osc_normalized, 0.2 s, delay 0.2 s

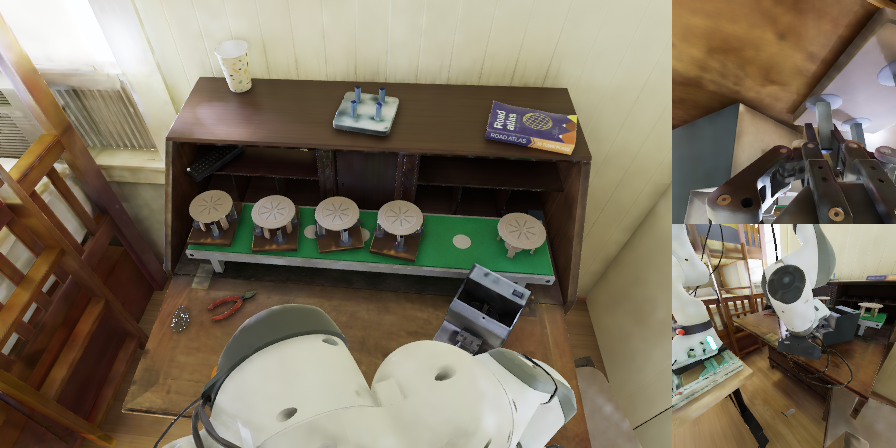R 271 -415 34, 69 16 -70, -22 97 0, 16. Camera -18 -202 947, 64 -1 -77, -6 -100 -4

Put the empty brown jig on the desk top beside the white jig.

[-0.003, -0.002, 0.112, 0.000, 0.000, 0.000, 1.00]
